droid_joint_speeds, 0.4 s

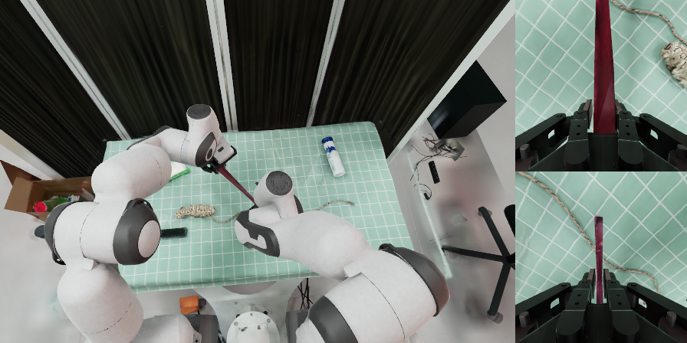R joints 7 -2 19 -155 14 164 107, 411 -55 121, 16 14 -98, -66 75 0, 11. L joints 11 26 -26 -114 10 135 73, 573 93 101, -8 -7 -99, -67 74 0, 27. Camera 51 -33 1179, 42 -2 -91, -4 -100 0

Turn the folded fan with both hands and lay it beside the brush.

[0.02, 0.00, 0.00, 0.00, 0.09, -0.02, -0.22, 1.00, 0.04, -0.08, 0.00, -0.13, -0.05, 0.06, -0.08, 1.00]
